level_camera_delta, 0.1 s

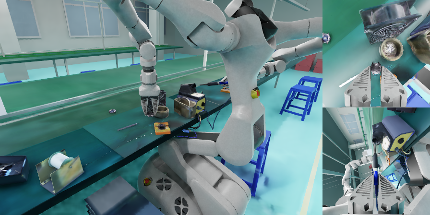R 329 248 882, -93 19 -32, 26 95 -19, 14. L -56 408 852, 1 99 13, 100 -2 5, 39. Camera 462, 0 40 91, 100 -1 0

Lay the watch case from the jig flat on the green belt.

R500500500500500500486 L449506545505506501495
